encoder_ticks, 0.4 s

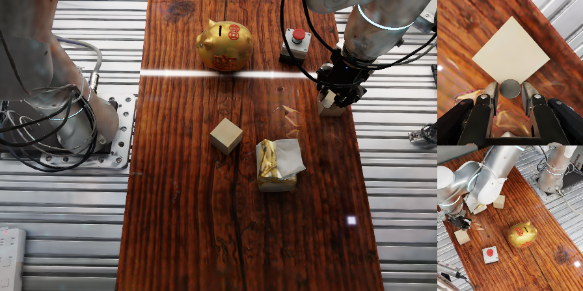R joints 20 -34 -5 103 4 46 -33, 629 59 73, 0 -1 -100, 72 -70 1, 24. Camera 354 -372 803, -1 38 -92, 100 2 0
2271,1659,1992,3219,2092,2575,1675,24

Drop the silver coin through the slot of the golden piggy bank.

2266,1668,1994,3220,2096,2570,1674,33
